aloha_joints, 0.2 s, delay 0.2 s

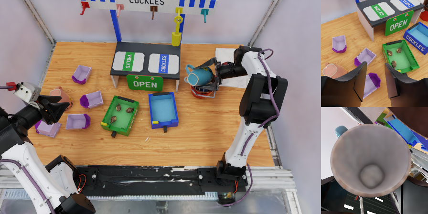R joints -10 118 94 -72 -63 36, 376 -209 179, 11 89 -44, -72 -24 -65, 75. L joints 44 37 45 -46 71 37, 214 295 259, 84 -50 -21, -52 -86 -1, 35. Camera -112 -39 855, 46 -1 -89, 0 -100 2
[0.766, 0.651, 0.794, -0.808, 1.237, 0.651, 0.42, -0.179, 2.058, 1.647, -1.260, -1.104, 0.637, 0.88]

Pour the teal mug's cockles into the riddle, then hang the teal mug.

[0.766, 0.651, 0.794, -0.808, 1.237, 0.651, 0.42, -0.181, 1.921, 1.595, -0.961, -1.065, 0.824, 0.76]
